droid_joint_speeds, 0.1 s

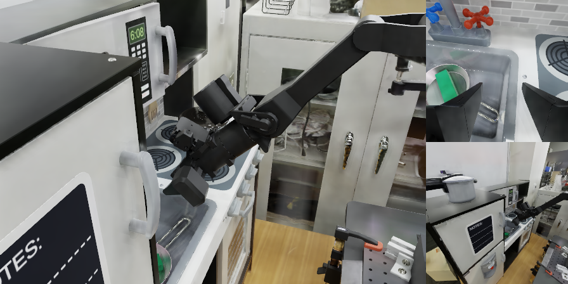R joints -3 117 67 7 -10 -9, 517 -1 44, 73 13 -67, 17 -98 -1, 49. Camera 237 537 477, 30 -81 -50, -94 -35 0

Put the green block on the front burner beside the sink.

[0.48, 0.29, 0.36, -0.29, 0.12, 0.04, 0.43]
